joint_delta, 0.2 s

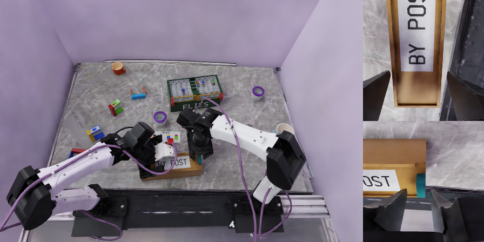R joints 50 94 73 -64 4 45, 171 -77 116, 9 1 -100, 9 -100 -1, 38. L joints -45 67 43 -38 21 33, 146 97 107, 5 -57 -82, -100 -9 1, 87. Camera -164 16 965, 51 -3 -86, -1 -100 2

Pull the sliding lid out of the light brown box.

R495505467534501500499 L505516478537503501501
